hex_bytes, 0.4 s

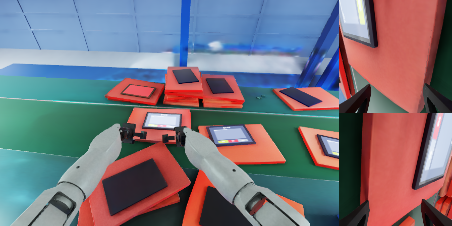R 53 699 675, -9 70 71, -8 -71 70, 63. L -221 697 702, 12 70 70, -11 71 -69, 63. Base. Camera 750, -1 62 79, 100 1 0

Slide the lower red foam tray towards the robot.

7849065CF8ED80988A9548E478B56980F7FE7FC597800800800
